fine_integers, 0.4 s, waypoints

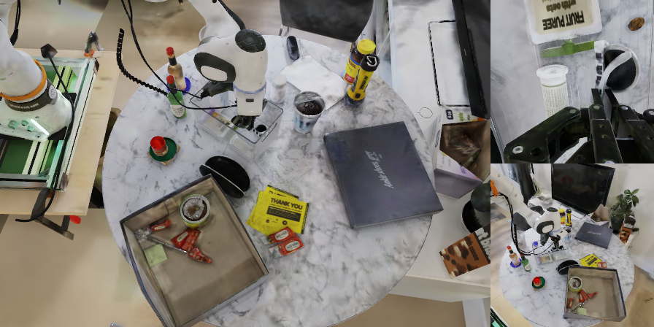R 602 -4 67, 0 -1 -100, 71 71 -1, 9. Camera 602 -595 974, -1 45 -89, 100 2 0
60222,-420,6653,12005,29030,-178,871

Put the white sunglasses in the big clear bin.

60313,-235,4960,12006,29018,36,0
